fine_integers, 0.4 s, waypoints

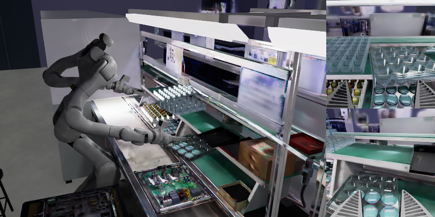R 375 -288 180, 86 38 -34, 40 -92 -3, 70. L 345 262 304, 94 1 -34, 1 -100 0, 119. Camera -308 -1707 937, 36 87 -34, 93 -38 0
37467,-28757,18039,-23383,-4590,-16309,6966,34492,26150,30402,-25733,-78,-17972,11889

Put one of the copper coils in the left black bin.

42212,-30885,7939,-20309,-8623,-15014,6850,34492,26150,30402,-25733,-78,-17972,11889
